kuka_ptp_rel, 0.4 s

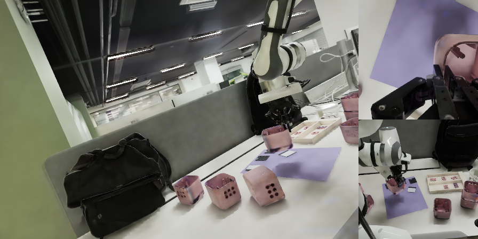R joints -3 5 4 -144 1 150 48, 467 9 153, 0 1 -100, 74 67 1, 4. Camera -83 600 399, 95 -30 -7, -31 -88 -36

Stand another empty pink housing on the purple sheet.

PTP_REL {A1 -3.12, A2 -1.10, A3 -2.74, A4 -2.40, A5 0.93, A6 0.92, A7 -8.18}
GRIP(0.0)
